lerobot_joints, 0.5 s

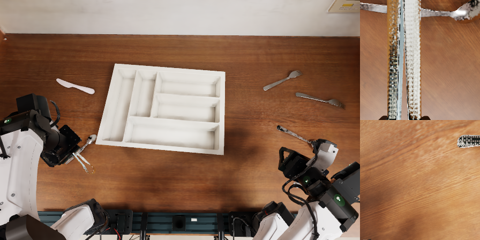R joints -54 37 26 -46 -40 -18, 190 -322 137, 75 6 -66, -26 -89 -37, 58. L joints 22 71 53 -67 1 -26, 193 328 125, 7 2 -100, 75 -65 4, 15. Camera 15 2 801, 39 1 -92, 1 -100 0
{"right_j1.pos": -54.3, "right_j2.pos": 37.5, "right_j3.pos": 25.6, "right_j4.pos": -46.5, "right_j5.pos": -40.3, "right_j6.pos": -18.0, "right_grip.pos": 62, "left_j1.pos": 22.3, "left_j2.pos": 70.8, "left_j3.pos": 53.0, "left_j4.pos": -66.7, "left_j5.pos": 0.6, "left_j6.pos": -26.3, "left_grip.pos": 16}

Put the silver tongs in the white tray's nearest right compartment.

{"right_j1.pos": -59.2, "right_j2.pos": 47.8, "right_j3.pos": 32.4, "right_j4.pos": -50.6, "right_j5.pos": -36.6, "right_j6.pos": -17.5, "right_grip.pos": 62, "left_j1.pos": 6.3, "left_j2.pos": 74.3, "left_j3.pos": 56.5, "left_j4.pos": -66.5, "left_j5.pos": -0.1, "left_j6.pos": -24.3, "left_grip.pos": 0}
